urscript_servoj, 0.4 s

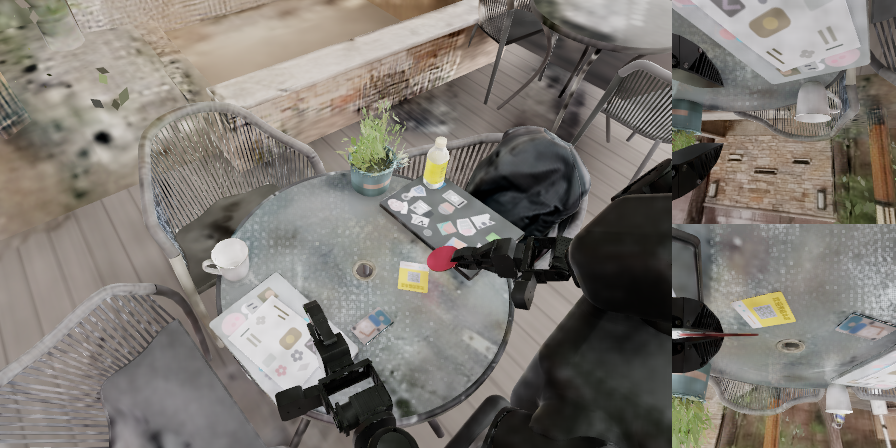R joints -35 -71 97 -160 61 69 27, 338 -133 99, 79 33 -52, 48 20 85, 3. L joints 44 70 12 -148 144 -32 9, 439 250 162, 91 -30 -28, 26 -9 96, 55. Camera 110 482 943, 47 -43 -77, -68 -74 0
servoj([-0.6162, -1.2426, 1.6926, -2.7874, 1.0656, 1.2074, 0.4702]) # right
rq_move(247) # right
servoj([0.7609, 1.2241, 0.2143, -2.5901, 2.5144, -0.5530, 0.1580]) # left
rq_move(106) # left

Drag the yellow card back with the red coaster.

servoj([-0.6083, -1.4312, 1.5516, -2.7749, 0.6842, 1.0487, 0.1430]) # right
rq_move(255) # right
rq_move(103) # left
